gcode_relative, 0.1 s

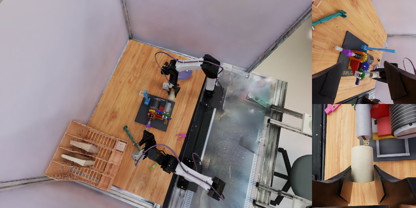R 257 -173 95, -16 81 -56, 96 0 -27, 42. L 322 191 222, 82 -34 -47, 27 -50 82, 84. Camera 214 303 1349, 10 -28 -95, -94 -34 0

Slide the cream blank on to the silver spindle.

T1 G91 G1 X-0.3 Y0.0 Z0.1 A0.2 B-0.1 C0.0 S0.0
T2 G91 G1 X0.0 Y0.0 Z0.0 A0.0 B0.0 C0.0 S84.2
